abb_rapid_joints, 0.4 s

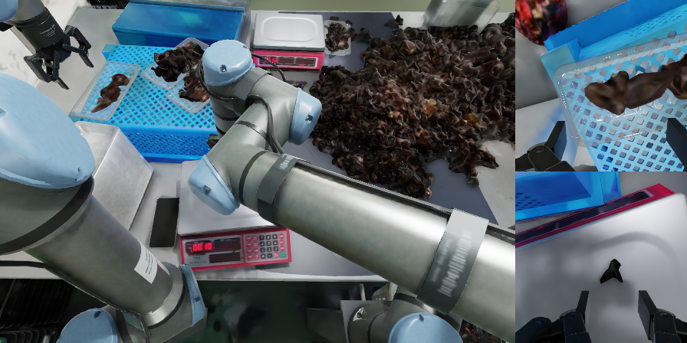R joints -34 -96 -104 -70 90 68, 394 51 199, 0 0 -100, -21 -98 0, 45. L joints -61 -109 -76 -86 90 -37, 611 493 278, 0 0 -100, 91 -41 0, 87. Camera 75 2 759, 46 0 -89, 1 -100 0
T_ROB_R: MoveAbsJ [-34.0,-96.0,-103.5,-70.2,89.9,67.6], vmax, fine, tool0;
T_ROB_R: g_MoveTo 44.9;
T_ROB_L: MoveAbsJ [-60.7,-108.6,-75.7,-85.9,90.1,-37.3], vmax, fine, tool0;
T_ROB_L: g_MoveTo 87.5;

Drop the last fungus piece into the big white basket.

T_ROB_R: MoveAbsJ [-33.9,-96.8,-105.1,-67.9,89.8,65.4], vmax, fine, tool0;
T_ROB_R: g_MoveTo 45.0;
T_ROB_L: g_MoveTo 87.2;
